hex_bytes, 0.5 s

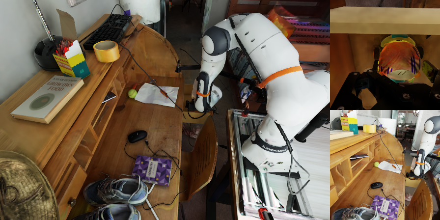R 221 877 844, 2 98 21, -99 0 10, 84. Camera 925, 0 72 69, 100 0 0

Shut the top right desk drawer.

7EC7AC68483475B9030C8
